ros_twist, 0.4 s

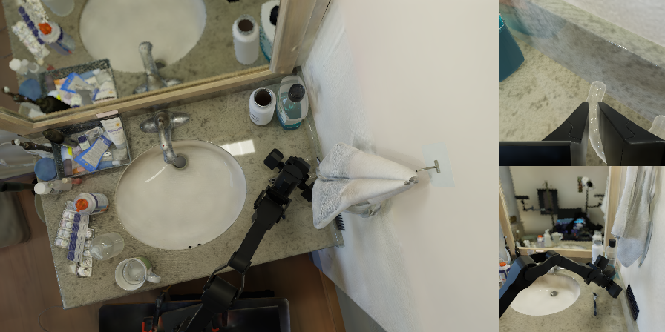R 418 -455 56, 44 -61 -67, -81 -58 0, 5. Camera 358 -273 1400, 7 -2 -100, -24 -97 0

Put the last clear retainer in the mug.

twist: {linear: {x: -0.015, y: 0.152, z: 0.033}, angular: {x: 0.20, y: 0.02, z: 0.13}}
gripper: {position: 0.000}
